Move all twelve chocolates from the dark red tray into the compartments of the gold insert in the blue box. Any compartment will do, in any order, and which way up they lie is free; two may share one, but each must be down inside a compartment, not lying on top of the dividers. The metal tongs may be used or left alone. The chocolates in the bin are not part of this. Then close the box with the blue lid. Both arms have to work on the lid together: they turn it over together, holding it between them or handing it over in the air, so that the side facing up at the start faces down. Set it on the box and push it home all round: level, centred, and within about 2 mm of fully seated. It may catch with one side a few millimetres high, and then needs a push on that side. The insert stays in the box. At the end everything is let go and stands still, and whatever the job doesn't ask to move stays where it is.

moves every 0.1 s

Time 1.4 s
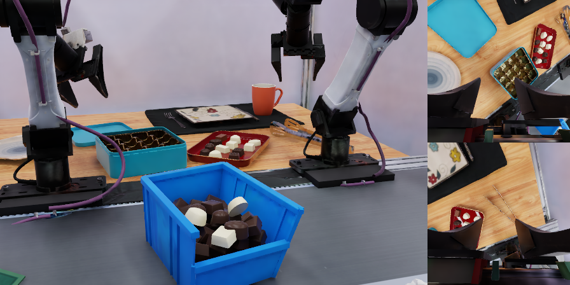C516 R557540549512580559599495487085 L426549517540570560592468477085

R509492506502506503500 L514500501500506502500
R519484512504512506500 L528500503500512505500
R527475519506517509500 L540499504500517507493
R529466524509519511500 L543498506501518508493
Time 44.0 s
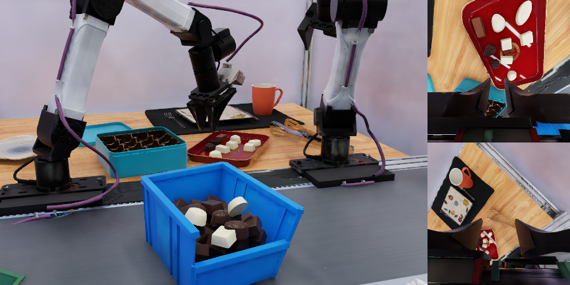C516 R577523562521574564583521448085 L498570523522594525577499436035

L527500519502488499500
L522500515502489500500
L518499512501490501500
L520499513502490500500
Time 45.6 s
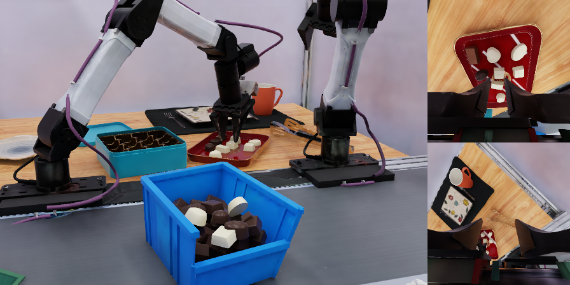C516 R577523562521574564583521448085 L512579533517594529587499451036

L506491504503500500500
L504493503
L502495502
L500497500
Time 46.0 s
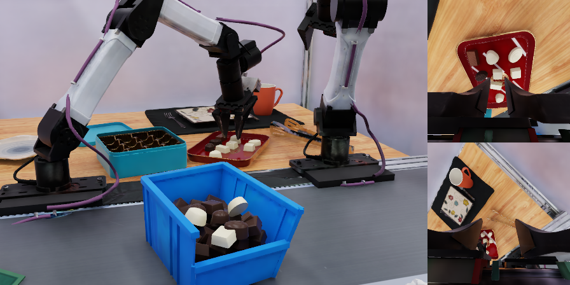C516 R577523562521574564583521448085 L514577534517594531587500451036

hold
hold
hold
hold
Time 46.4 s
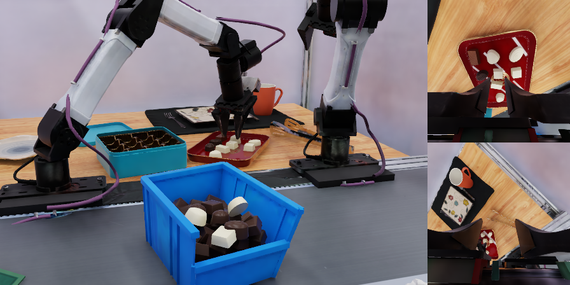C516 R577523562521574564583521448085 L513577534516594531587501451036

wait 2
L502503500
L503506500500501499500
L504508500
L504509501
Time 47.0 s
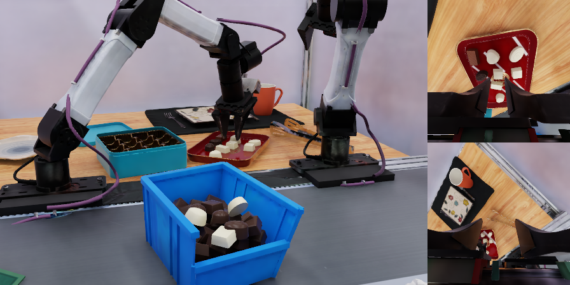C516 R577523562521574564583521448085 L513578533516594530587501451036

L504511501
L503510501
L503509500
L501510499
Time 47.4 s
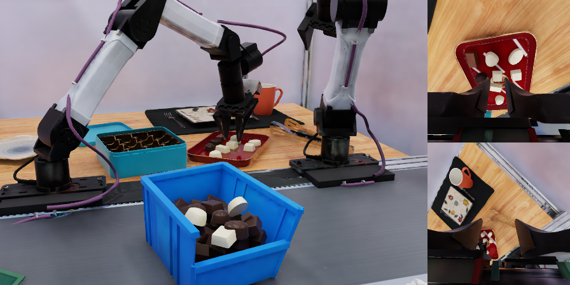C516 R577523562521574564583521448085 L514579534517594531587501451036

L500510498
L499510498
L499510497
L499510497
L499509497
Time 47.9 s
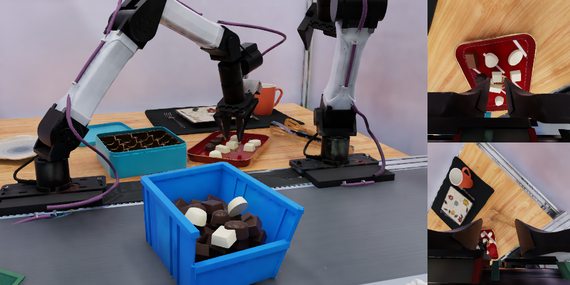C516 R577523562521574564583521448085 L514579534517593532587501451036

L498509497
L499508497
L500505498
hold
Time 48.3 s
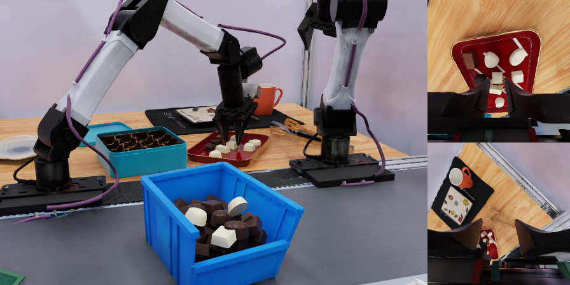C516 R577523562521574564583521448085 L514581534516594531587501451036

hold
hold
hold
hold
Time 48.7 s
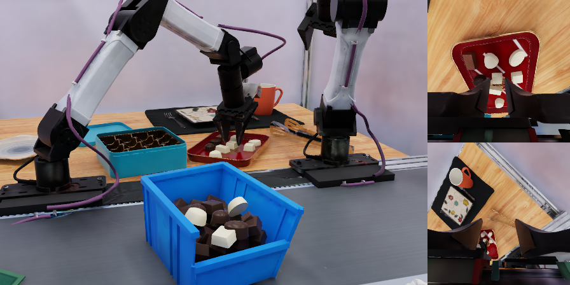C516 R577523562521574564583521448085 L514581534517593531587501451036

L499500499500501501477
L499499499500501500477
L499499499500501500483
L499499499500501500490
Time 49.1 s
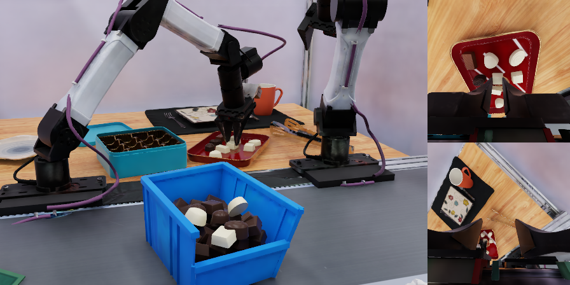C516 R577523562521574564583521448085 L514581534517594531587501451024

L500499500500501500490
L500499500500501500490
L499486499
L498472499
L489462496500505500490
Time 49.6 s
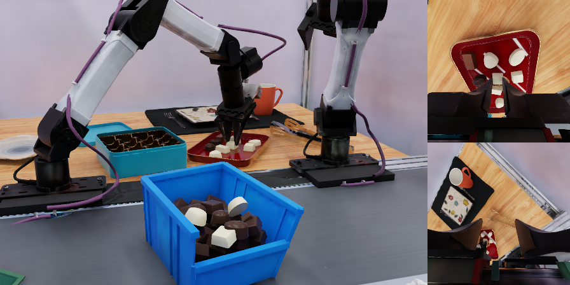C516 R577523562521574564583521448085 L514581534517594531587501450024

L482451493500509499490
L473448492502512498490
L465450489502514497490
L457460489502514498490
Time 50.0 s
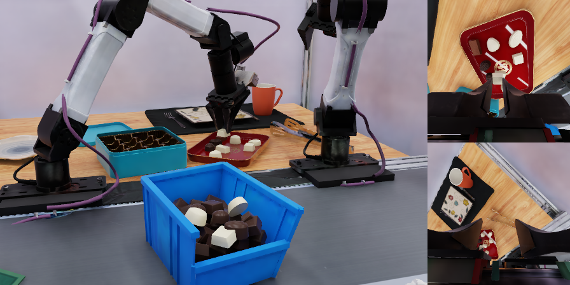C516 R577523562521574564583521448085 L507570528520594527580501439024

L455469490501514499490
L457476489501515499490
L460478489502515498490
L460481488502516497490
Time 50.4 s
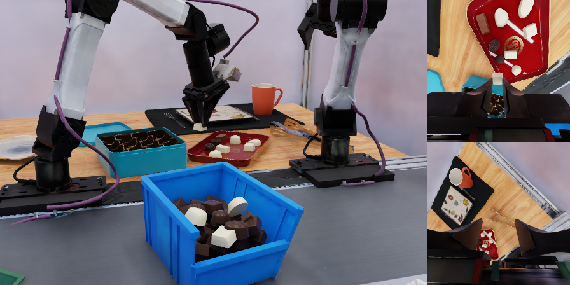C516 R577523562521574564583521448085 L492566523522595523571501429024

L461481490503516496490
L462484491503516496490
L462487491503516496490
L462489490502516496490
